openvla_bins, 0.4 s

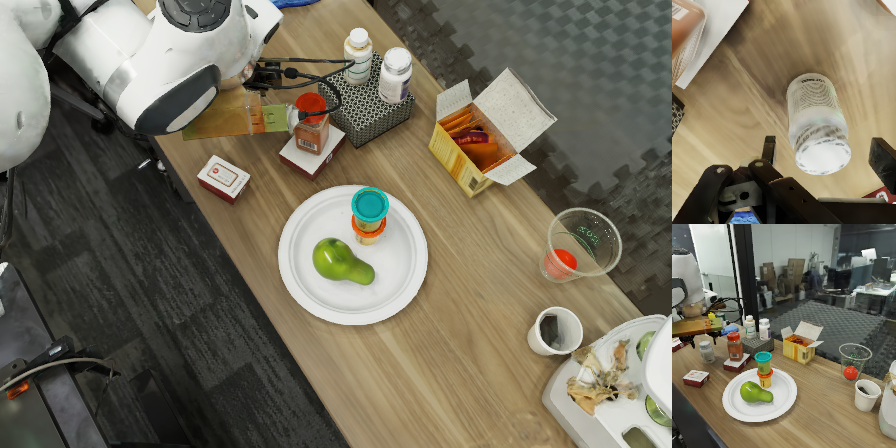R -149 -204 897, -4 4 100, -100 9 -5, 66. Camera 833, 0 -38 -93

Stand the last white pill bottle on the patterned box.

128 128 128 127 127 129 39
